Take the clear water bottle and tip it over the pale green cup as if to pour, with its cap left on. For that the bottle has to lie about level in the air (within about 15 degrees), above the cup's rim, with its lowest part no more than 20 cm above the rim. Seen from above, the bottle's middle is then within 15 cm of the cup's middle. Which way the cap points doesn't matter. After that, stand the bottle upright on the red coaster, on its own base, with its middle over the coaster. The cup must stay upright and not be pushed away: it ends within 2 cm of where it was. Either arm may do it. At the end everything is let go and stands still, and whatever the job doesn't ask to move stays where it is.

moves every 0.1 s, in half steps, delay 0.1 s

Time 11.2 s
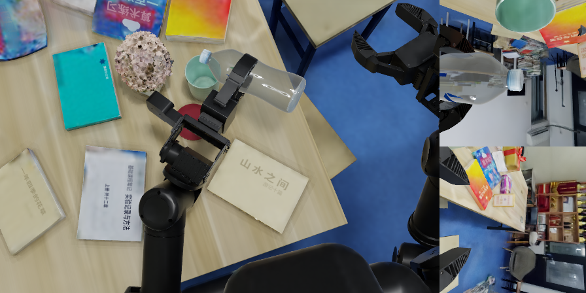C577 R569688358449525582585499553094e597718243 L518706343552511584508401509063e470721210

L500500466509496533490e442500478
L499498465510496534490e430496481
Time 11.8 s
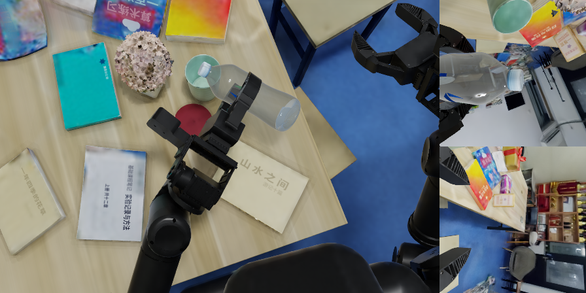C577 R569688358449525582585499553094e597718243 L515707334542519589543410499063e458721204

L491498473510496534490e446488494
L488496476512498537490
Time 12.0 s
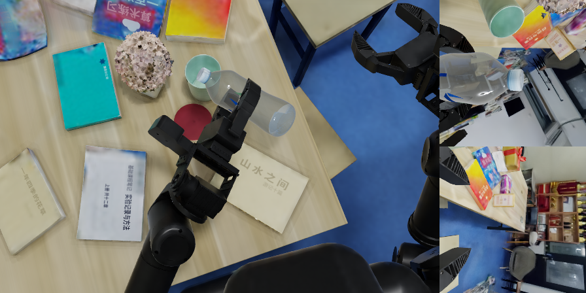C577 R569688358449525582585499553094e597718243 L514707331537521591554416498063e454720203

L487496478512496535490
L484498481510496534490
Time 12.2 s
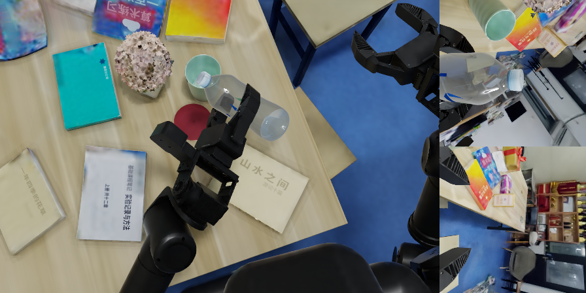C577 R569688358449525582585499553094e597718243 L512707329532522592564424495063e450719202

L484500481510496534490
L478500485512496535490
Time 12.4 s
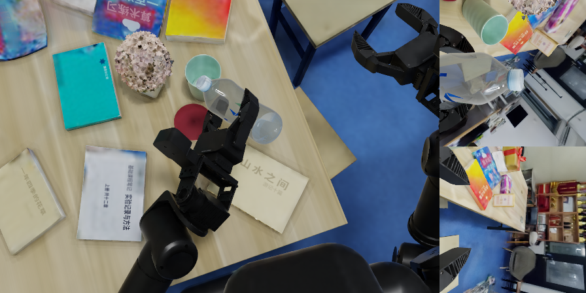C577 R569688358449525582585499553094e597718243 L510707328528522593574433494063e447718201

L478500485510496534490
L474502490510496536490
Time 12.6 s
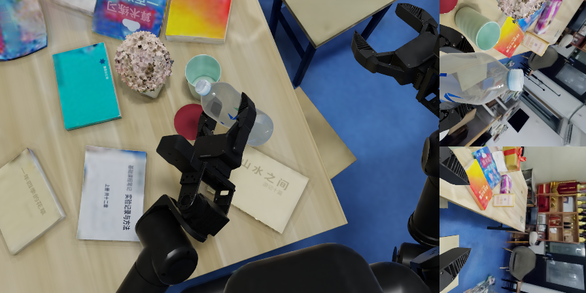C577 R569688358449525582585499553094e597718243 L507708326523522595582443493063e445717200

L473500492512496537490
L470504495512496537490
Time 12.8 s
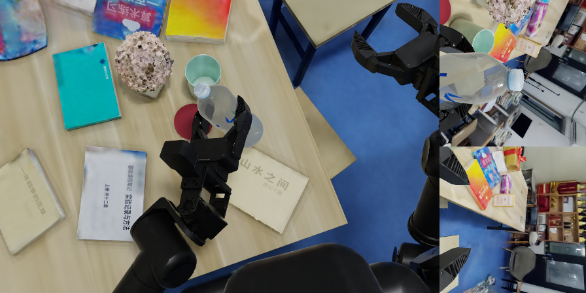C577 R569688358449525582585499553094e597718243 L504708325519521596589454493063e442716200

L469506497510496534490
L464508503510496534490
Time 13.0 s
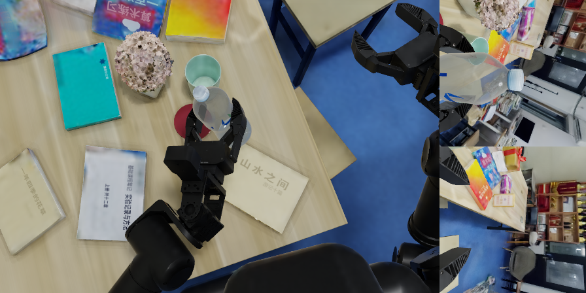C577 R569688358449525582585499553094e597718243 L500709325514519597594466493063e439715200

L463510507512496537490
L456524515512494537490e482490497
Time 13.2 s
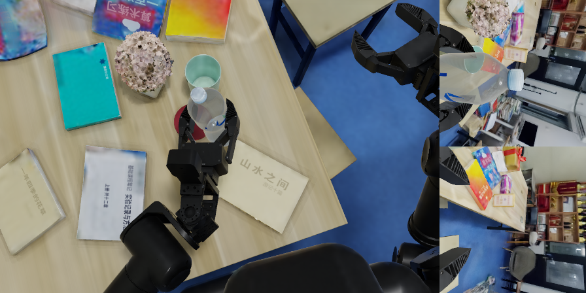C577 R569688358449525582585499553094e597718243 L496710325510517598597479493063e436713200

L454534519509496533490e487492495
L470528512504498519490
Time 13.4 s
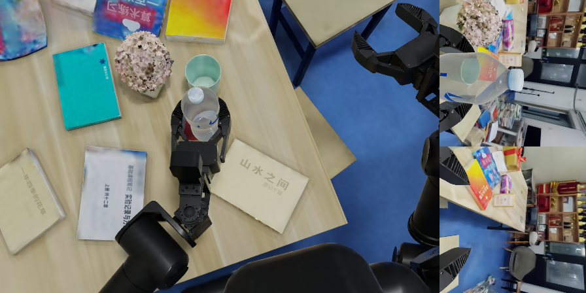C577 R569688358449525582585499553094e597718243 L492712327507514599600492494063e434712200

L479528509502498507490
L483528511
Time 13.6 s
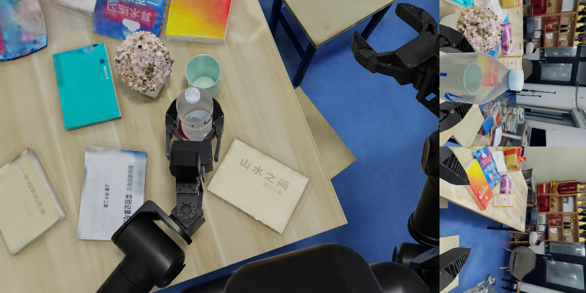C577 R569688358449525582585499553094e597718243 L489715328505513599600497495063e433712200

L483536511
L488528508499500502490
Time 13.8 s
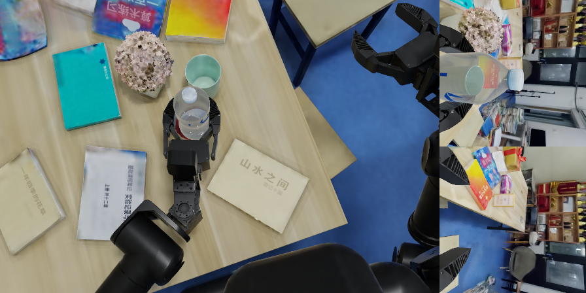C577 R569688358449525582585499553094e597718243 L487717330505513599600497495063e433712199

L492522505
L495516502
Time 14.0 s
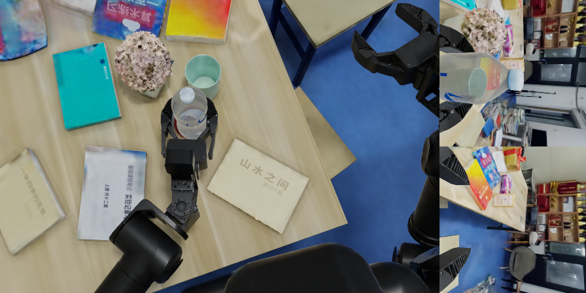C577 R569688358449525582585499553094e597718243 L486720330505513599600498495063e433712199

L497516501
L500518500
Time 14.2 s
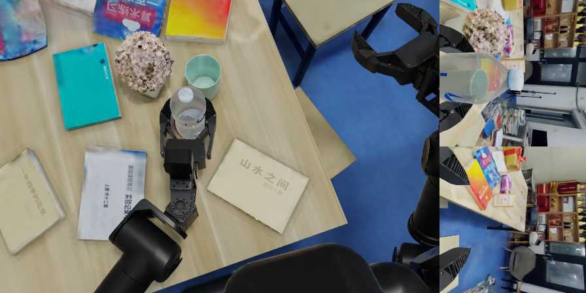C577 R569688358449525582585499553094e597718243 L486721331505513599600498496063e433712199

L502518501
L502516501
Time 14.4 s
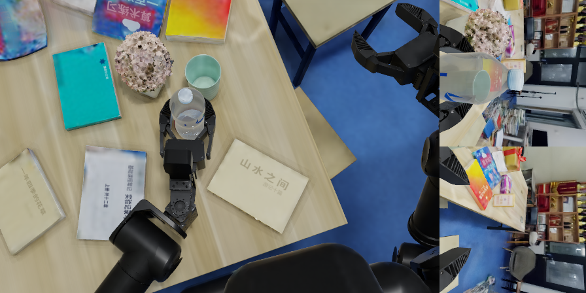C577 R569688358449525582585499553094e597718243 L485723331505513599600498496063e434712199

L503510499
L503506499
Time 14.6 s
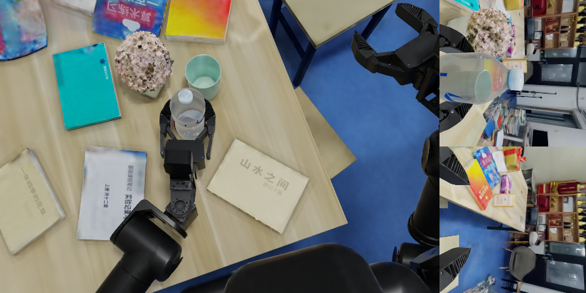C577 R569688358449525582585499553094e597718243 L485724331505513599600498496063e434712199

L503504499
L503504497
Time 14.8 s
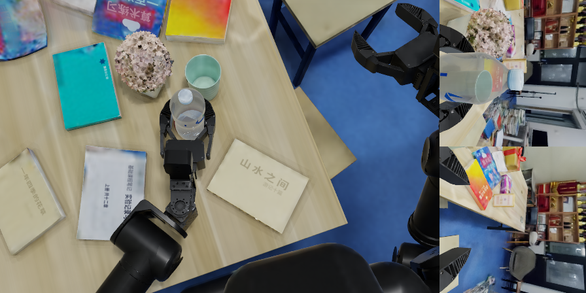C577 R569688358449525582585499553094e597718243 L485724331505513599600498496063e434712199

L503504497
L503504497
L503504499
L503504499
L503504499
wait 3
L501502498500500500532
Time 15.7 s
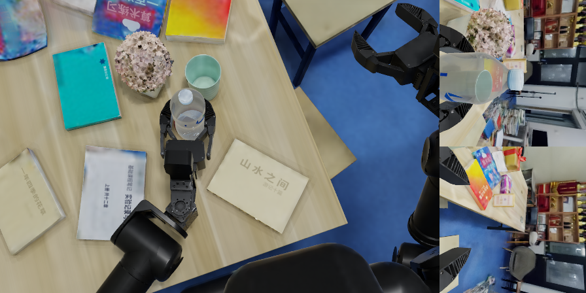C577 R569688358449525582585499553094e597718243 L485724331505512599600498496063e434712199

L501502498500500500532
L500502500499500502528
